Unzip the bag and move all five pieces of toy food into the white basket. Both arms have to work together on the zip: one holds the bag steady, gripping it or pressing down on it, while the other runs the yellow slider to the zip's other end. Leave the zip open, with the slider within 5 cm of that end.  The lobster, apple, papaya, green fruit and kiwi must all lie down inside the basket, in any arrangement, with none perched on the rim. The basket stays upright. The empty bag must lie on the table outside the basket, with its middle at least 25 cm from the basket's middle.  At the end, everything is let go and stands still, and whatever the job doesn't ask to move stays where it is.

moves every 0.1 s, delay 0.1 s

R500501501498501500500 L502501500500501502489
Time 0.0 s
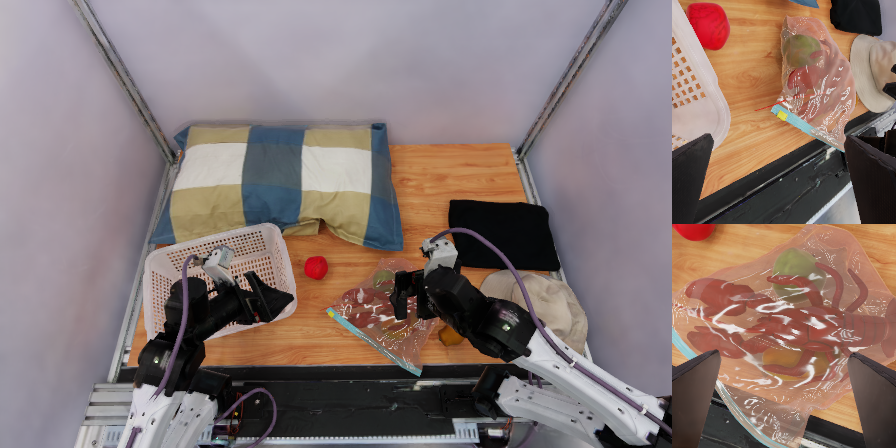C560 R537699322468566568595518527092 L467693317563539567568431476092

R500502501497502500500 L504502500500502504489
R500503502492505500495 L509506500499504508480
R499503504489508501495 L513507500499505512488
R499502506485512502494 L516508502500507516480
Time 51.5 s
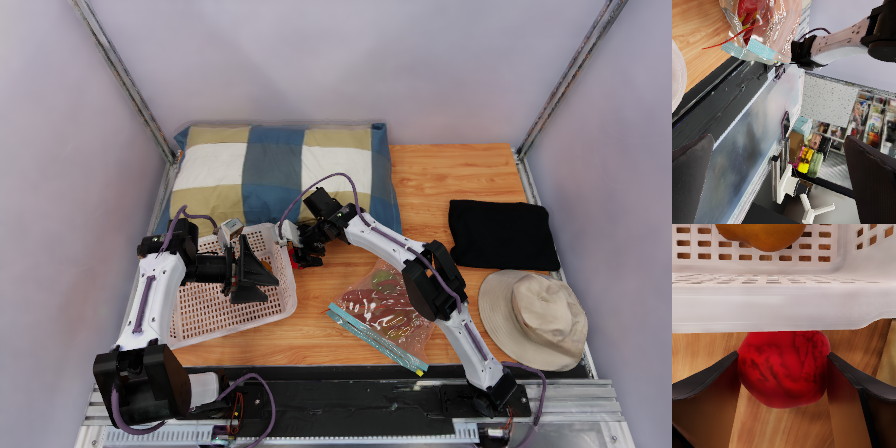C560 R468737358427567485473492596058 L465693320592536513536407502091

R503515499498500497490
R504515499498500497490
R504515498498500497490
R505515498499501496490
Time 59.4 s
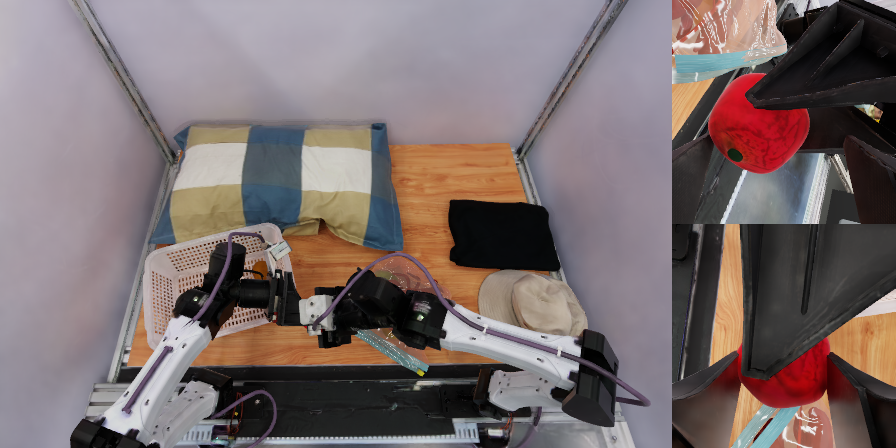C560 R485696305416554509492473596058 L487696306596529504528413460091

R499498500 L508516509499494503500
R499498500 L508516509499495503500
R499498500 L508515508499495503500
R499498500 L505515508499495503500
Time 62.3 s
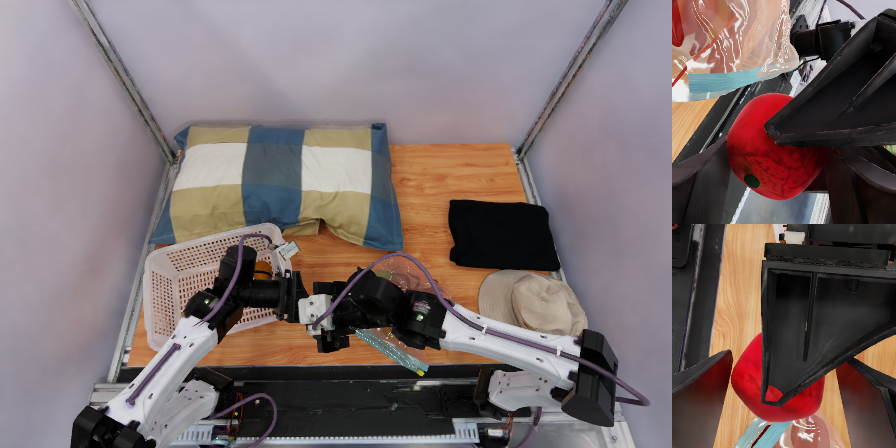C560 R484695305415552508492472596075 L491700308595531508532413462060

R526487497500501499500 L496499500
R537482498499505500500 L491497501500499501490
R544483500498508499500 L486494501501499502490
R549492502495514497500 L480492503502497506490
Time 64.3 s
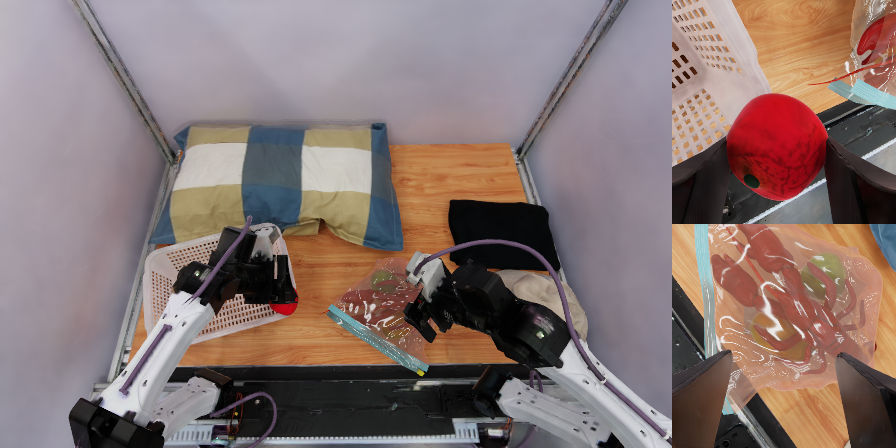C560 R538690312442566548560494580075 L468708321548582533588455483060

R542499503492522497500 L480499519504487520490
R535498504494519498500 L486496516504489515490
R538498502494520498500 L484497518504488517490
R540499500493520498500 L481499518505487518490
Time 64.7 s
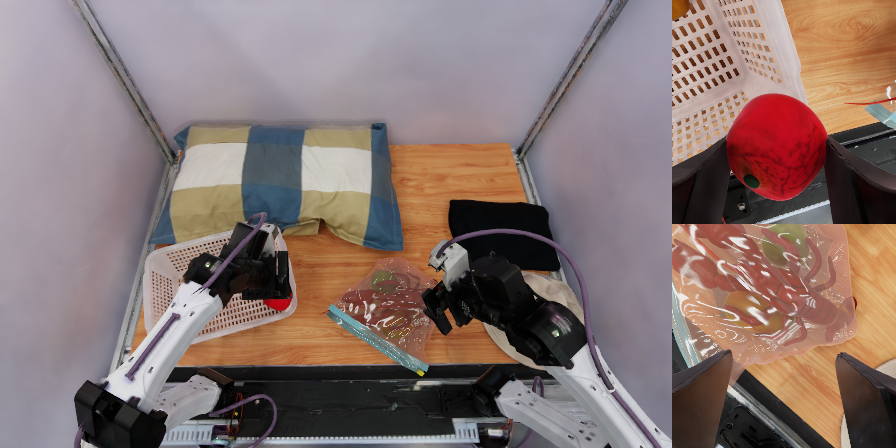C560 R549690315454571554574497567075 L464710325530588536595471491060

R533499500494517498500 L486496516504490515490
R537498501493519499500 L485504516505490514490
R537499499492518499500 L483509516505490513490
R544498501491521498500 L482521515505492511490
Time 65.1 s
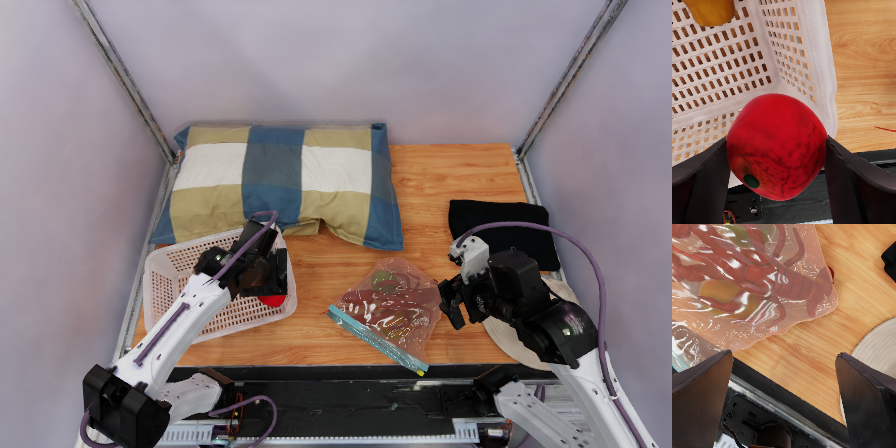C560 R560690316466574557585499552075 L459713327513592538599486499060

R546498501492521497500 L482533513504494509490
R532500498492514498500 L486532509503495506490
R531502498492513498500 L488531511504497503490
R530501498492513498500 L490527514506498501490
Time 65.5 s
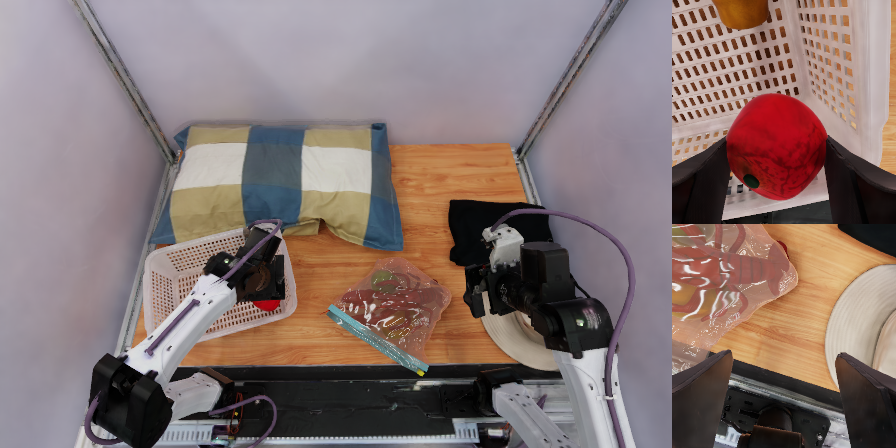C560 R573690319481578559595501530075 L455723327504593537600494503060

R529499499494513498500 L491526513506498501490
R527499498494511498500 L493523512506499501490
R522499498495509498500 L497518513506500500490
R519498497495508498500 L497516513506500500490
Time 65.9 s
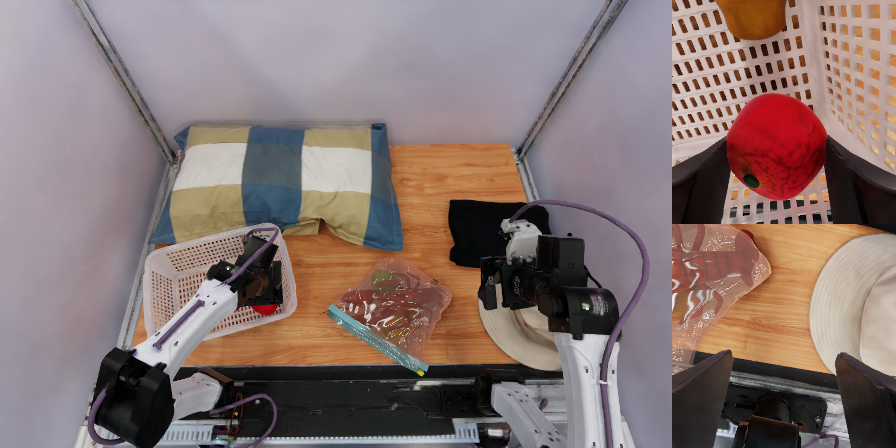C560 R582690320490583556599501516075 L452731328503593538600495505060

R516498498496507498500 L496513512505500500490
R511497496498504499500 L498508510504500500490
R510498496498504499500 L499506509504500500490
R509498496498504499500 L500506508503500500490
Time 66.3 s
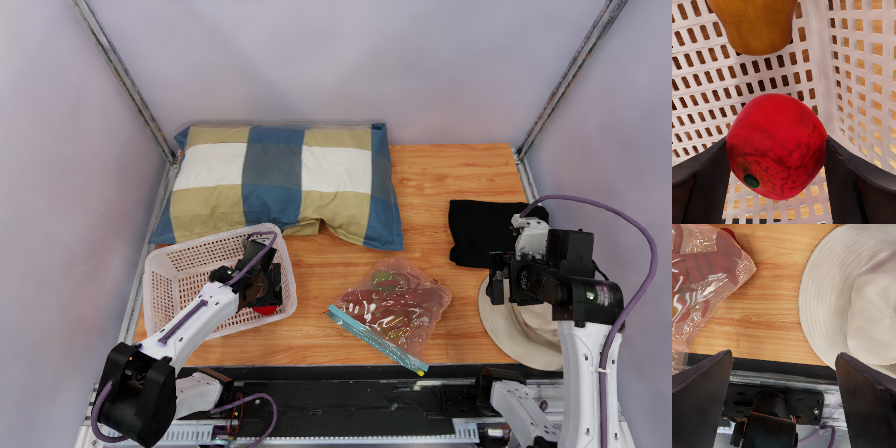C560 R586691320494584554600501509075 L452736329503592539600495505060

R509498497498504499500 L499508506
R508498498498503499500 L499508505
R506498497498502499500 L499507505
R504498497 L499507505
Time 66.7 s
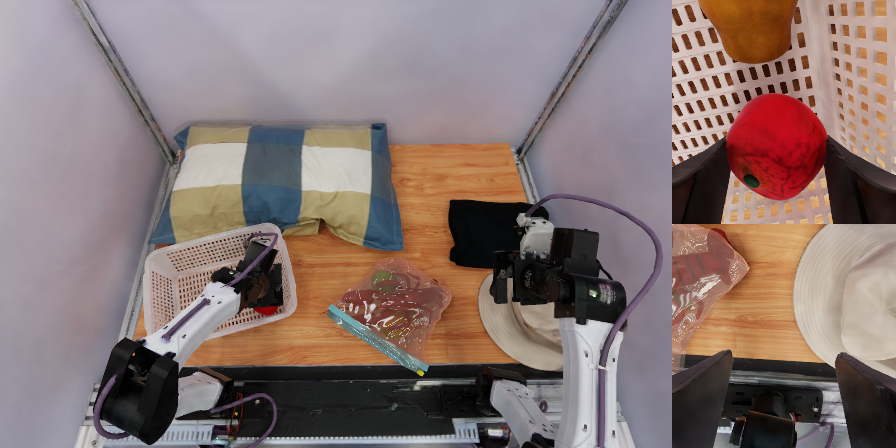C560 R588691321496585553600501506075 L452738330503592540600495505060

R503498496 L499504505
R503498496 L499503505
R503498497 L498501505502500501522
R502498497 L498501504502500501522
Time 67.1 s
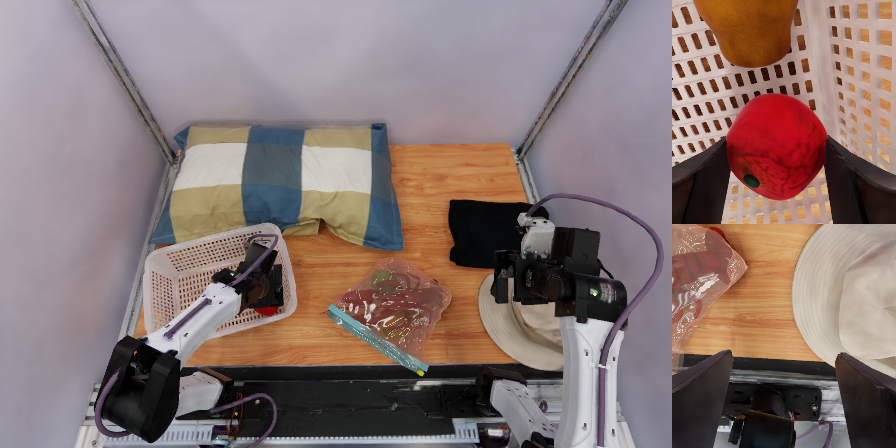C560 R588690320496585552600501506075 L452739330503592540600495505061

R501499498 L498501504502500501520
R501500498 L498500503
L498500503
L498500503
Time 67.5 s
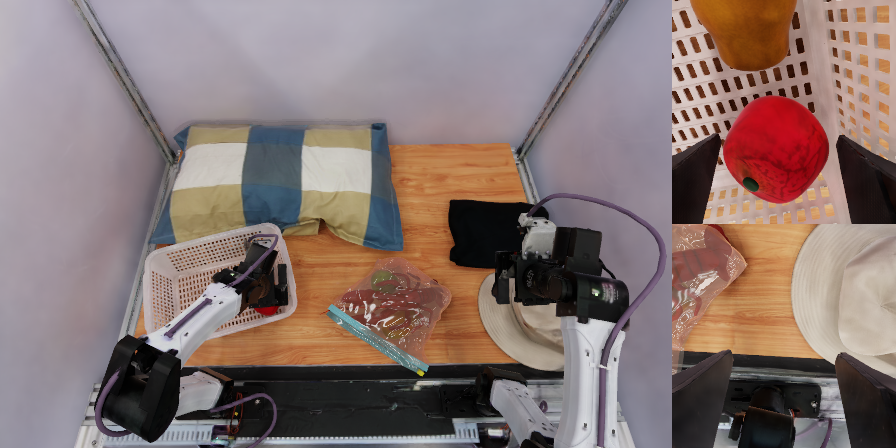C560 R589690320496585552600501506075 L452740330503591541600494504081

L498500502
L498500501
hold
hold
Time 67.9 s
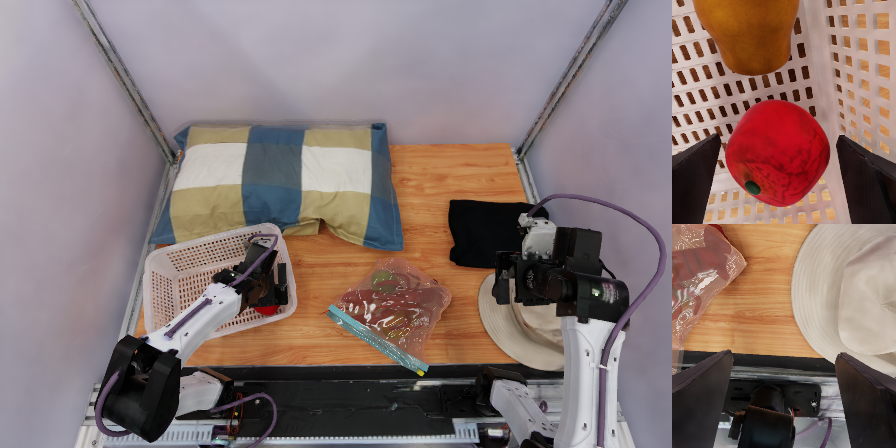C560 R589690320496586552600501506075 L452740331503591542600495504081

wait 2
L500496499
L500492498
L500482496
L500471493
L502455491502500499468
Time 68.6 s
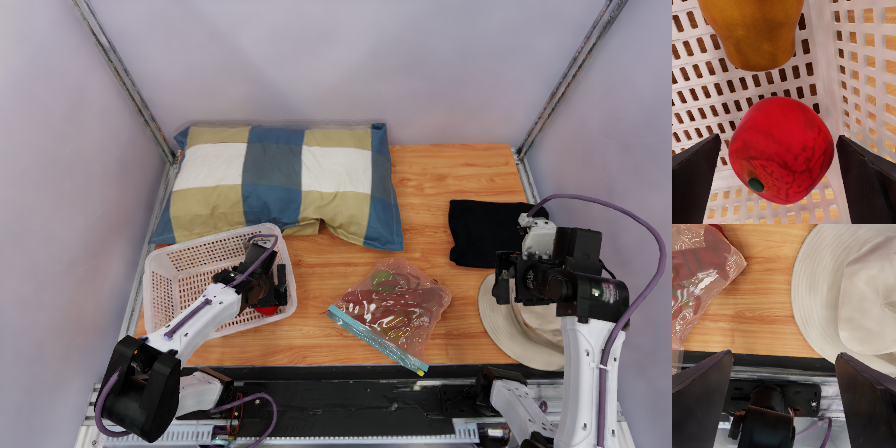C560 R589690320496586552600501506075 L451739330502591540600496505081

L506442492504500498468
L513436487506502498460
L520436479507503498460
L530441472510506497460
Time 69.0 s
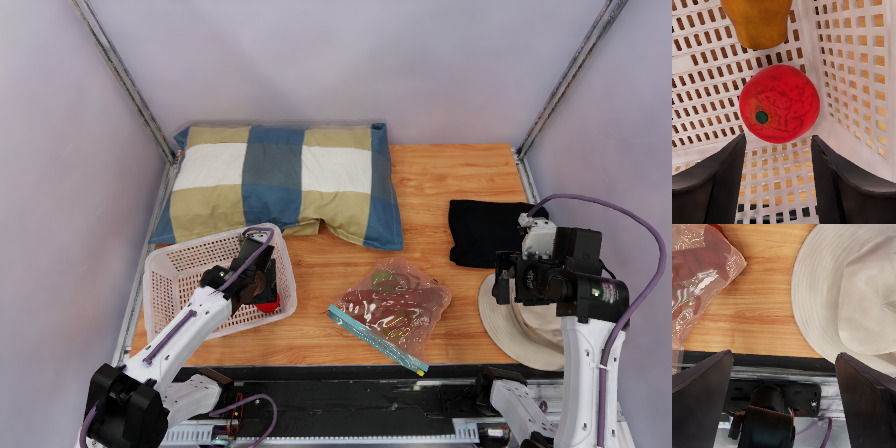C560 R589690320496586552600501506075 L453724329504589546600495502036

L535444468513506497474
L536453470515505496492
L534460475515503496500
L528467482515500496500
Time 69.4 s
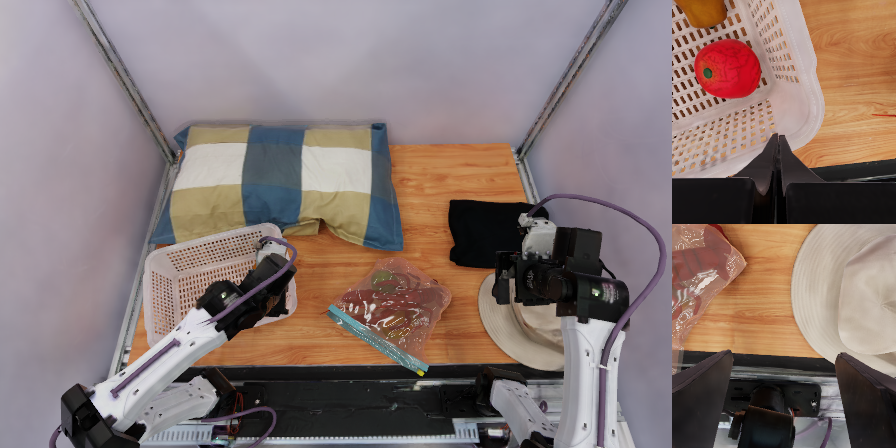C560 R589690320496586552600501506075 L465710320513582556599493488000

L528470484516500495500
L531470484518500494500
L530471486518500493500
L533474487519501491500
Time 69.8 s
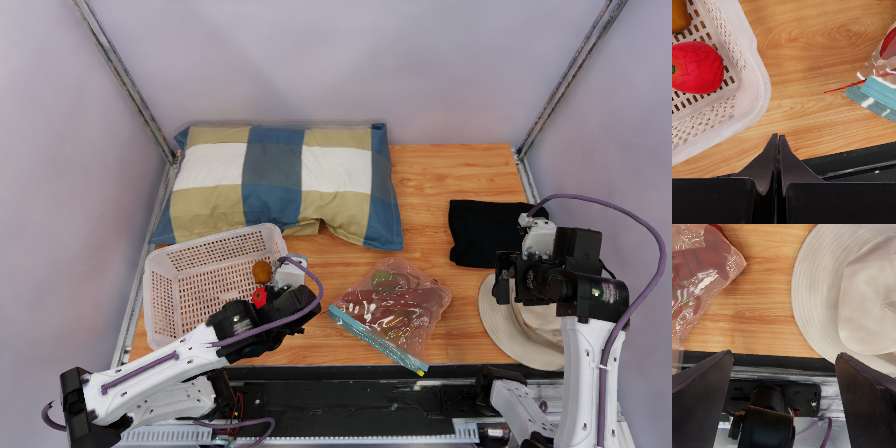C560 R589690320496586552600501506075 L476706313519574565597495478000

L536477488520501491500
L535481489519501491500
L537488488519501491500
L537493488519501490500
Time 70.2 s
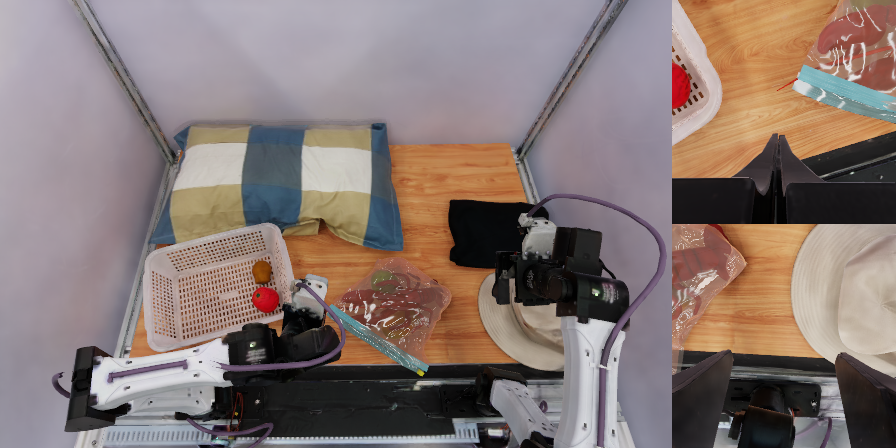C560 R589690320496586552600501506075 L486702307527561574595495469000

L534497488518501491500
L535503486518502491500
L536504486518503491500
L536505486518503490500
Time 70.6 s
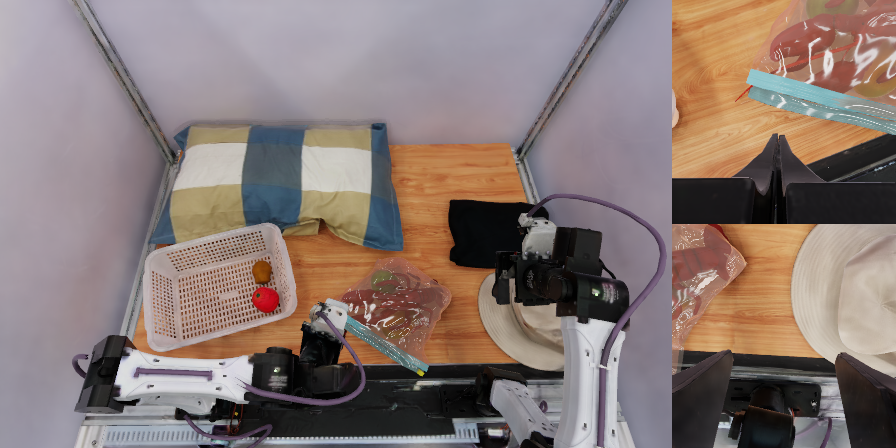C560 R589690320496586552600501506075 L497705302534548581593498462000

L536508485517504490500
L536509485517504490500
L535510485516504491500
L528503489513503492500
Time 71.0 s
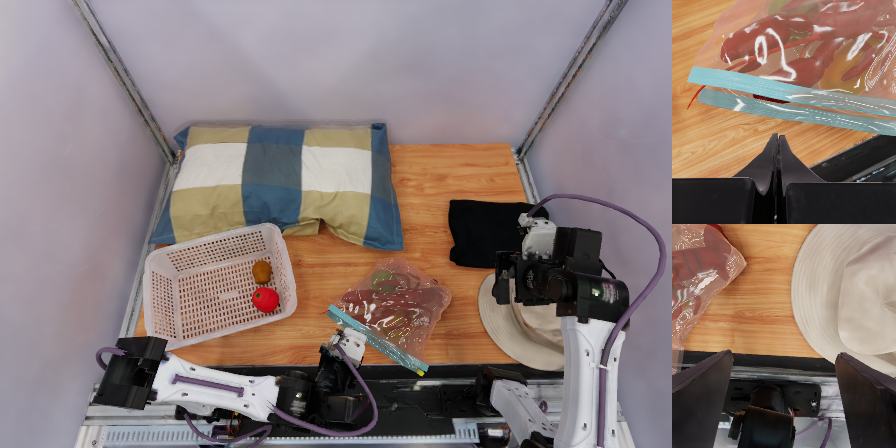C560 R589690320496586552600501506075 L506712297541534585590501456000

L524500490511502491500
L520497491509502491500
L519500490508502493500
L516503490507502495500
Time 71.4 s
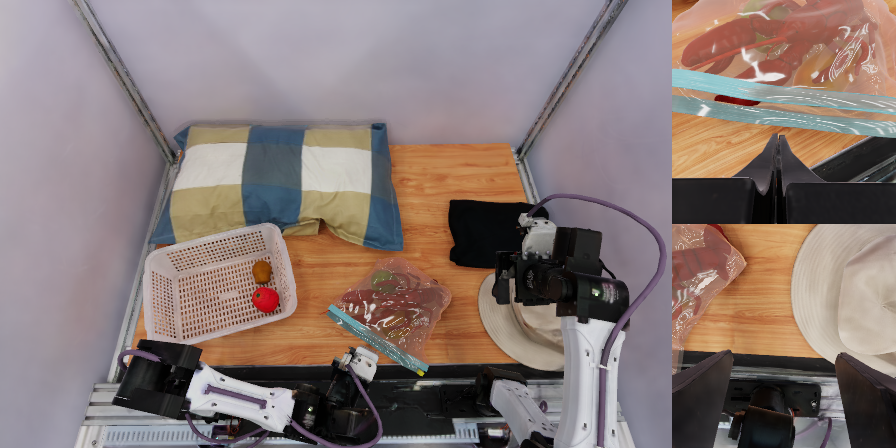C560 R589690320496586552600501506075 L513716295546524586588502453000

L514501492506502495500
L510499493505501495500
L509498493504501496500
L508498493504501496500
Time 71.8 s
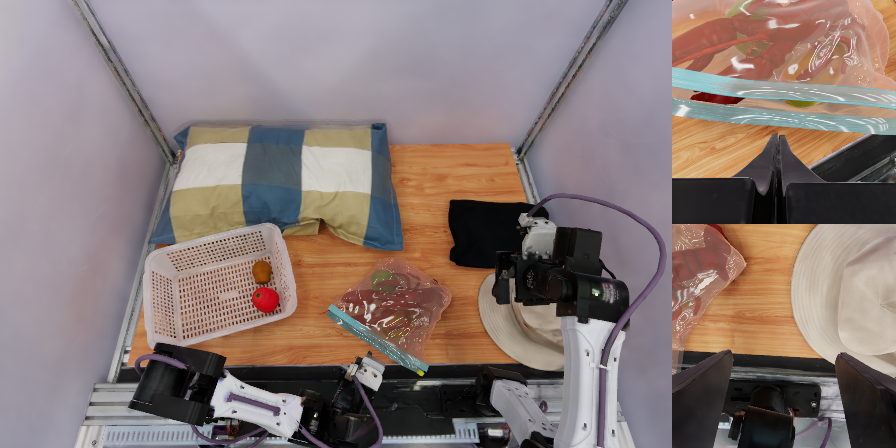C560 R589690320496586552600501506075 L517718293548518586587503451000

L508500492504502497500
L507502492504502498500
L506501493503501498500
L505498494
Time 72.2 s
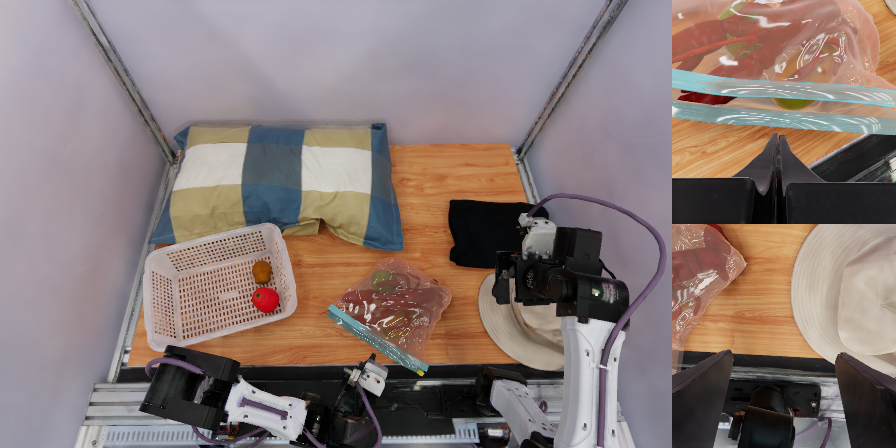C560 R589690320496586552600501506075 L519720293549515586587503450000

L502497495
L501497495
L501498495
L501499495
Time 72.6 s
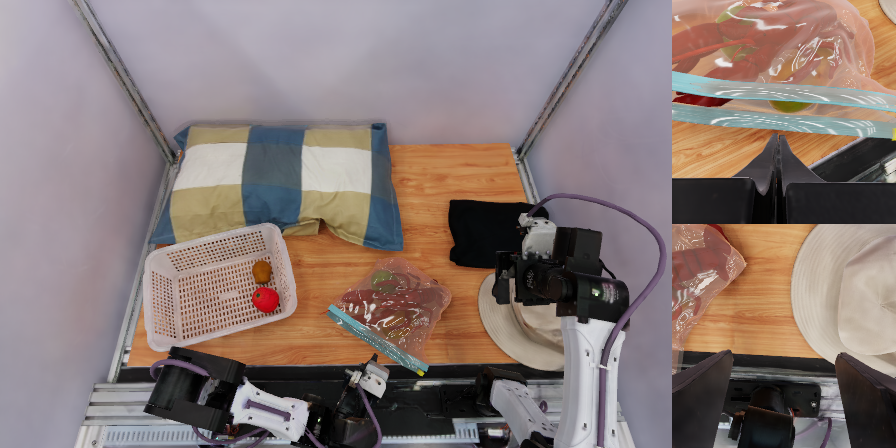C560 R589690320496586552600501506075 L519719292549513586587502450000

L501499496
L500500498
hold
hold
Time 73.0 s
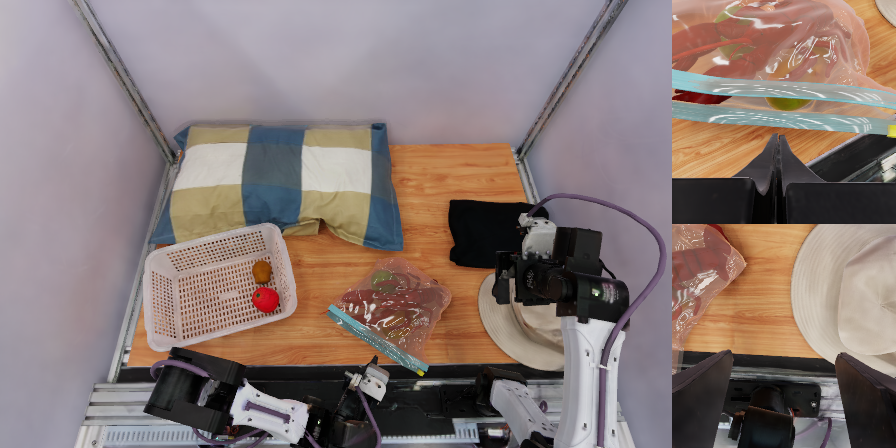C560 R589690320496586552600501506075 L520719291550513586586502450000

hold
L504500505
L507500510
L512500519
L517499526
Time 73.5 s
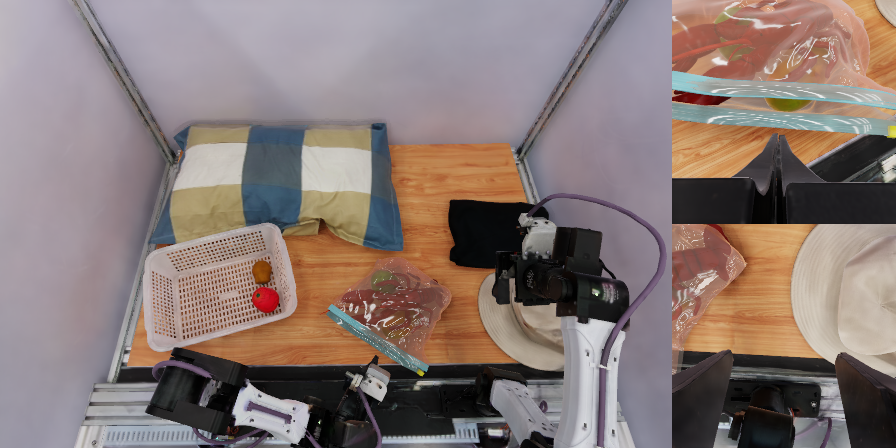C560 R589690320496586552600501506075 L520719292549512586587503450000

L521494530
L525488528498503498500
L528473524498504497500
L530461522498505496500
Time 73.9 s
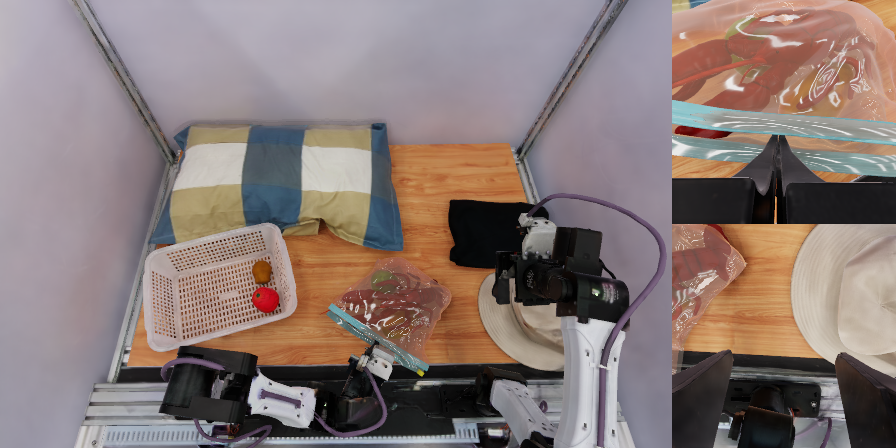C560 R589690320496586552600501506075 L522720302545513588588506454000

L529454521498505497500
L525451522499505498500
L523449524499505498500
L523450525499505499500
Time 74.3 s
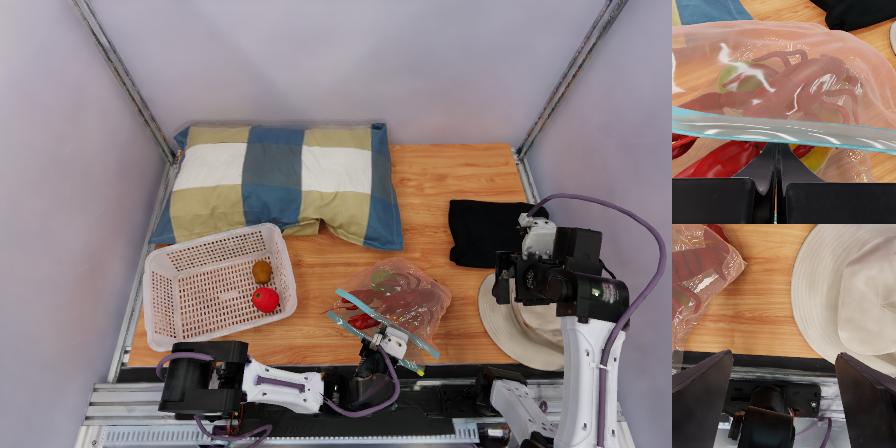C560 R589690320496586552600501506075 L528710309546513588588503454000

L522454527499505500500
L522457527499505500500
L518465521499505499500
L514474514499505499500
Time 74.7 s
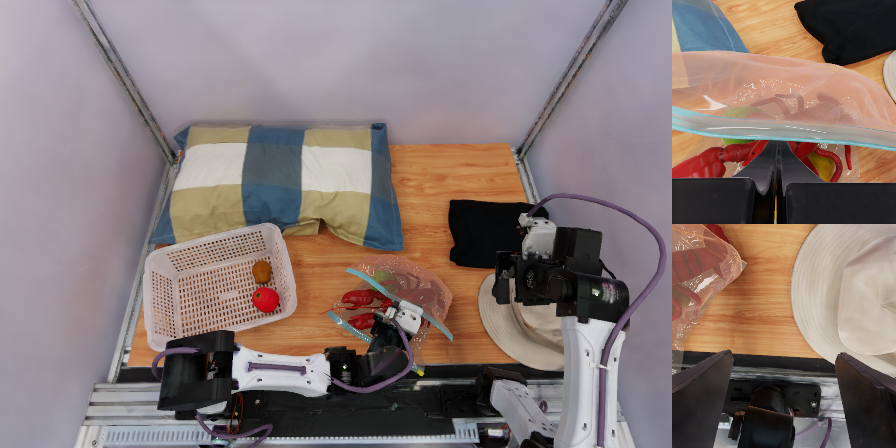C560 R589690320496586552600501506075 L534699317545513588589503454000

L506479498499505500500
L499479487499505500500
L491474476498504499524
L484466467496504497524
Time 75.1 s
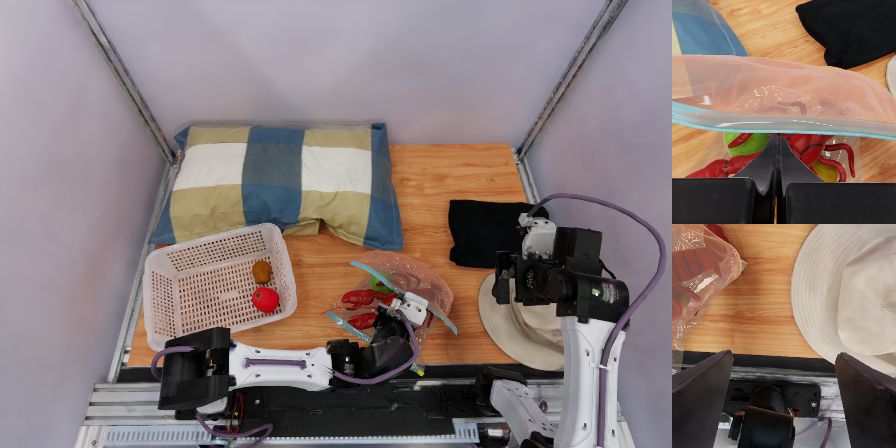C560 R589690320496586552600501506075 L534698318546515587588506452002

L482466469496502497521
L478473474493500499535
L478482480490498501534
L478487483489498502524
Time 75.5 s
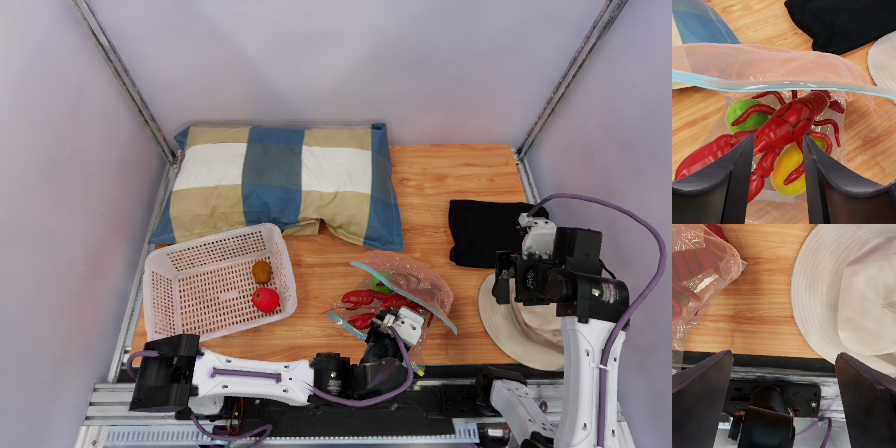C560 R589690320496586552600501506075 L530691308550518585586506449045

L479487484490498502500
L480488487491498501500
L483489490492498501500
L485488492493498500500
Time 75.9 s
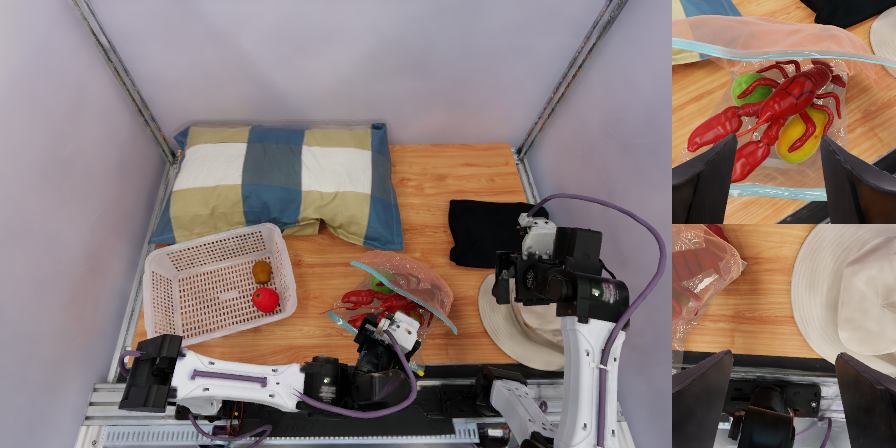C560 R589690320496585552600501506075 L525691303548527583586506449058

L486487494494498499500
L488486493494499498500
L489485493494499497500
L490483493494499497500
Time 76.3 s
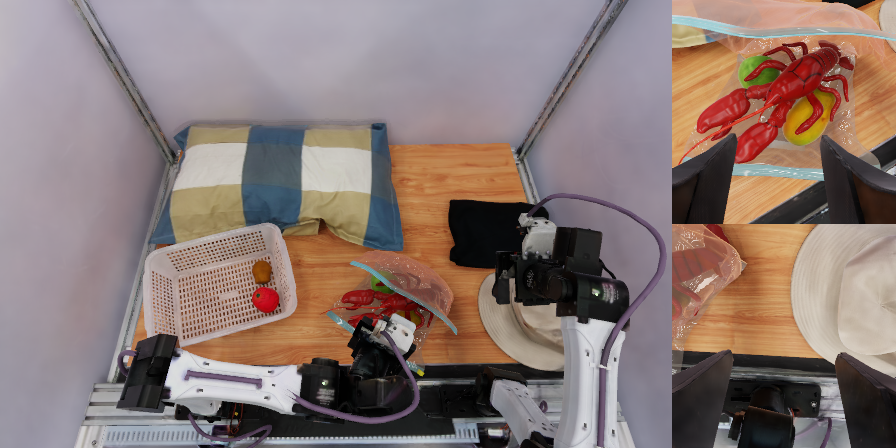C560 R589690320496585552600501506075 L522691300546533583586508450058

L493483495495499496500
L495484496496500495500
L496486498496500495500
L497486498497500495500
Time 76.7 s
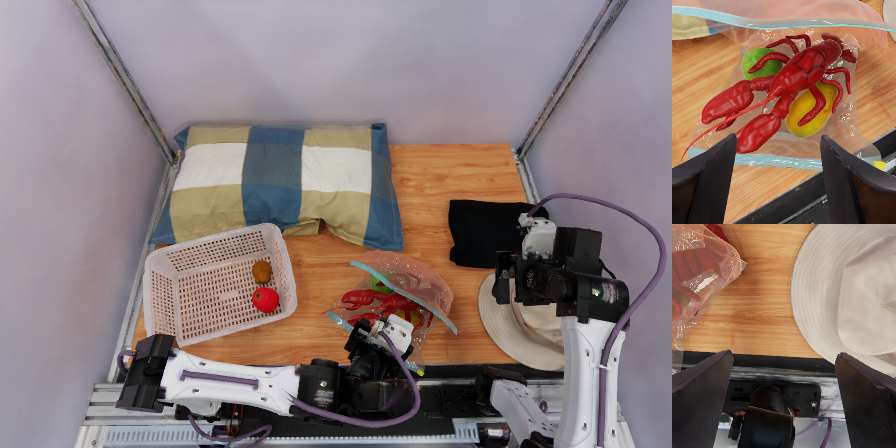C560 R589690320496585552600501506075 L520691299545535582586507450058

L498486498497500495500
L499486498497500495500
L499486498497500495500
L500490499498501496500
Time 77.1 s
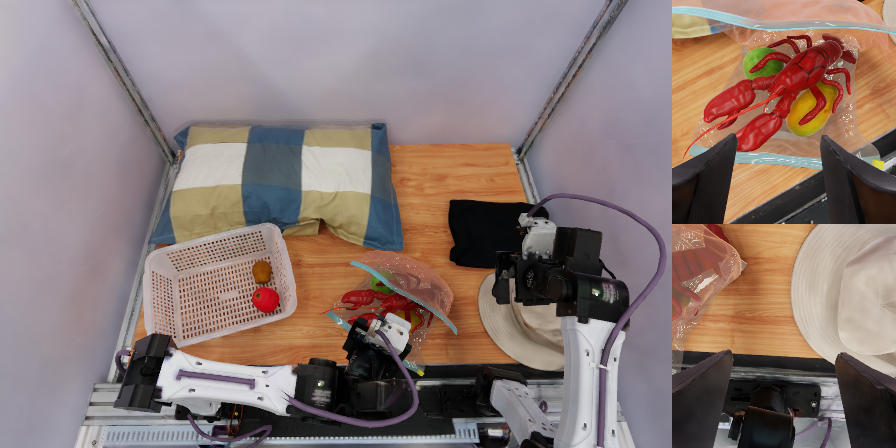C560 R589690320496585552600501506075 L520689299545535582587505451058

L501497499
L501502499
L502504499
L502504500
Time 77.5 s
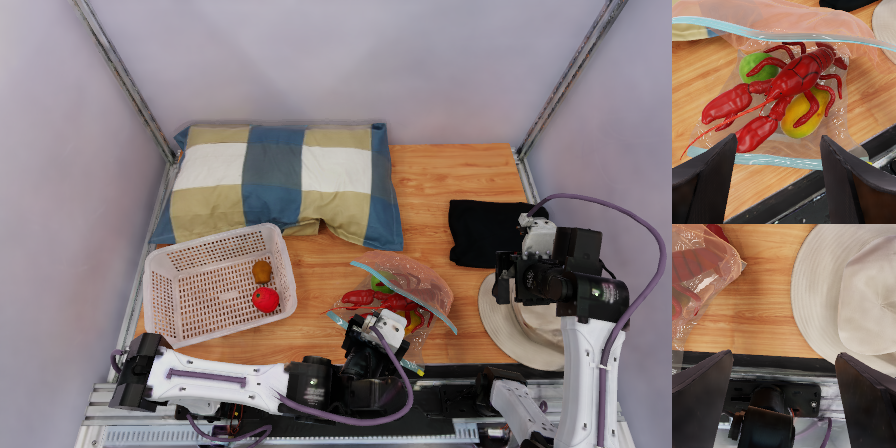C560 R589690320496585552600501506075 L520686299546534582587501450058

L501504500
L501504500
L501503501
L501503501
L501503500
L501503500
L501503501
L500503501
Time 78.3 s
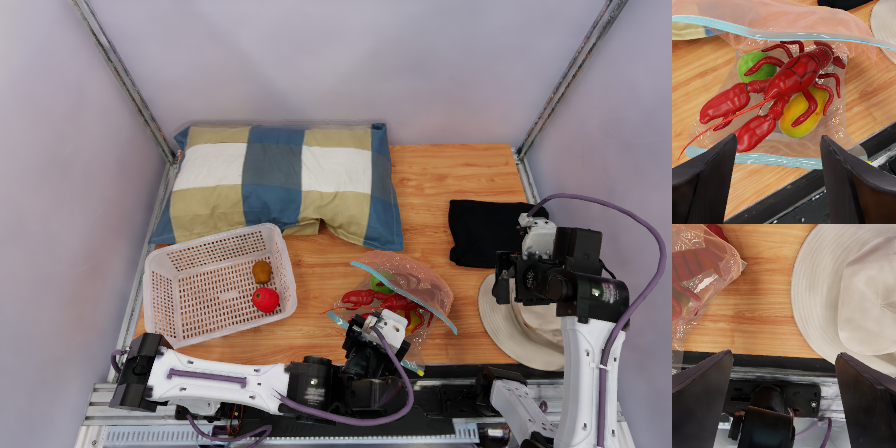C560 R589690320496585552600501506075 L520686299547535581587501450058

L500502501
L499502501
L499502501
L499502500
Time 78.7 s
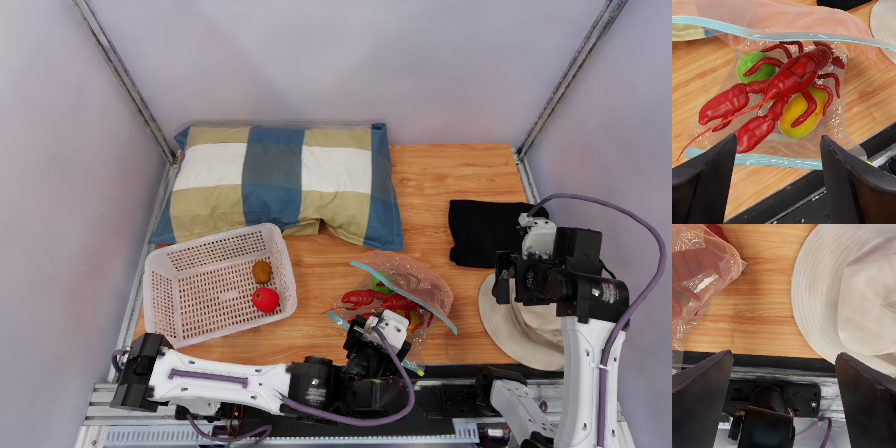C560 R589690320496585552600501506075 L520687299547535581586501450058

L498502500
L499504501501501502500
L500506502501502504500
L503508504503505508500
L507509505504508510500
L510514508506511514500
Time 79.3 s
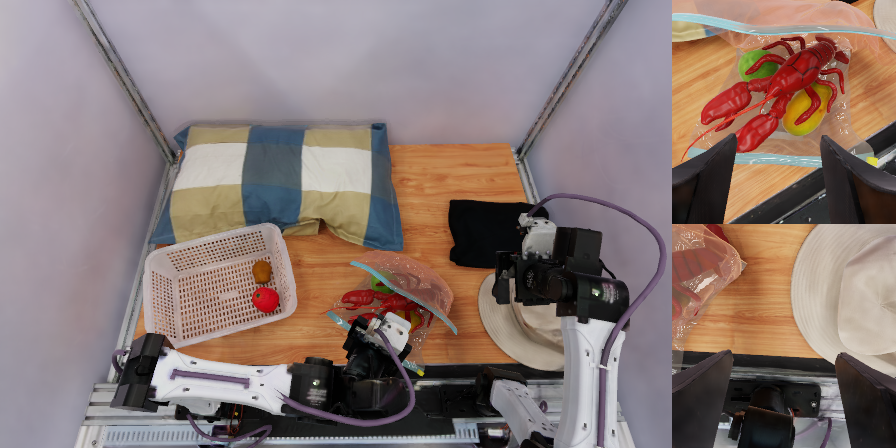C560 R589690320496585552600501506075 L520688299548535581585506447058

L511517510508513517500
L513517510509515519500
L514516509509517519500
L515515509509517519500
